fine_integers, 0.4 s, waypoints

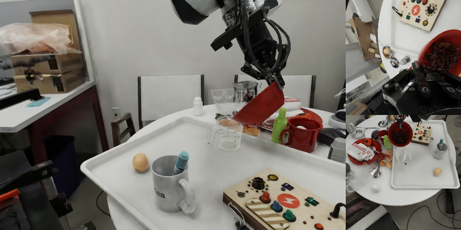R 717 -97 220, 8 -52 -85, -15 84 -53, 4. Camera 159 -364 396, 58 72 -39, 76 -65 -6
71715,-9740,22012,-2594,29795,-8500,432

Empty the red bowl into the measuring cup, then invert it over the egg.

71855,-9814,22073,-2578,29725,-8433,0
